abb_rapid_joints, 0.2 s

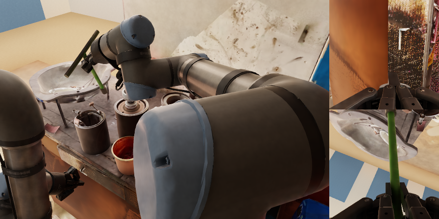R joints 108 -77 95 -162 -64 136, 604 164 409, 55 65 -52, -83 41 -38, 14. L joints 69 -46 151 -235 -98 -82, 452 236 -38, 56 -36 -75, 63 -39 67, 0. Camera -113 -105 759, 80 2 -61, 2 -100 0
T_ROB_R: MoveAbsJ [108.4,-77.4,94.5,-162.1,-63.8,135.9], vmax, fine, tool0;
T_ROB_R: g_MoveTo 14.3;
T_ROB_L: MoveAbsJ [69.4,-46.4,150.5,-235.1,-97.5,-82.4], vmax, fine, tool0;
T_ROB_L: g_MoveTo 0.0;

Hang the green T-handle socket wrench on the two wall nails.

T_ROB_R: MoveAbsJ [106.8,-83.4,100.2,-169.0,-67.1,121.2], vmax, fine, tool0;
T_ROB_R: g_MoveTo 0.0;
